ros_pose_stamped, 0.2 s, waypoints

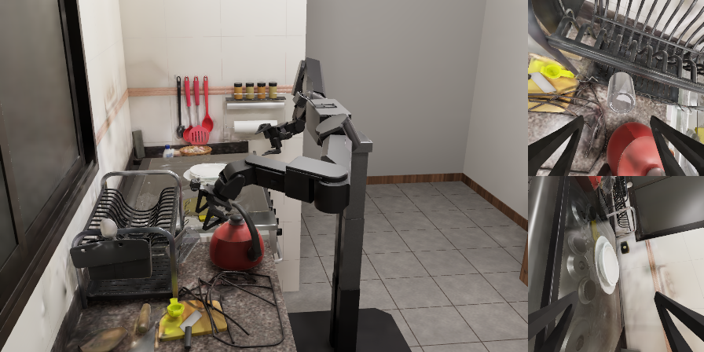R 316 -389 187, 75 64 -17, 29 -9 95, 99. L 568 393 191, 60 -2 -80, 24 -95 21, 88. Base. Camera 528 1860 858, -9 -93 -34, -100 10 0
right_pose: {position: {x: 0.3164, y: -0.3889, z: 0.1872}, orientation: {x: 0.409, y: 0.647, z: 0.615, w: 0.191}}
right_gripper: {position: 0.0990}
left_pose: {position: {x: 0.5681, y: 0.3932, z: 0.1913}, orientation: {x: 0.937, y: 0.149, z: 0.309, w: 0.061}}
left_gripper: {position: 0.0878}
base: {forward: 0.0000, left: 0.0000, turn_left: 0.000}

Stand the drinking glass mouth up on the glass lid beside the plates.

right_pose: {position: {x: 0.3161, y: -0.3893, z: 0.1873}, orientation: {x: 0.409, y: 0.651, z: 0.609, w: 0.194}}
right_gripper: {position: 0.1000}
left_pose: {position: {x: 0.5711, y: 0.3913, z: 0.1875}, orientation: {x: 0.937, y: 0.153, z: 0.306, w: 0.064}}
left_gripper: {position: 0.0880}
base: {forward: 0.0000, left: 0.0000, turn_left: -0.001}
